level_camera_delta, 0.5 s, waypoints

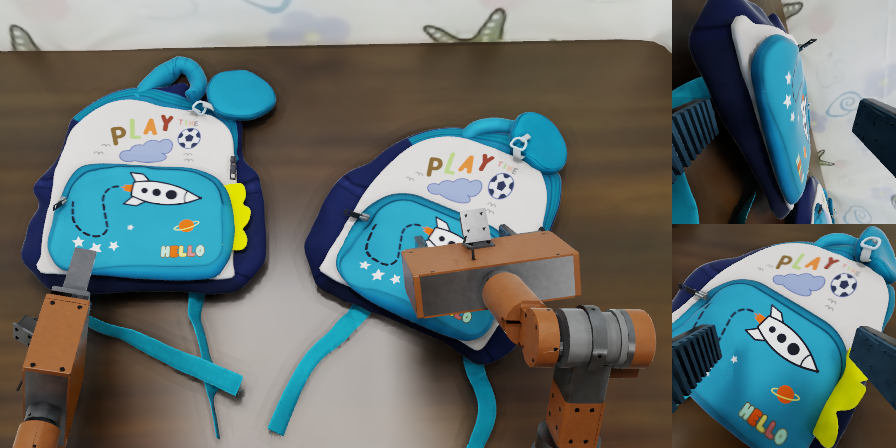R 144 833 311, -5 81 58, 99 -3 13, 88. L -292 859 267, 1 35 93, 28 -90 34, 88. Camera 957, 0 93 37, 100 0 0

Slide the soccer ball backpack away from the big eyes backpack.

R449522493493504502500 L540492493496501472500
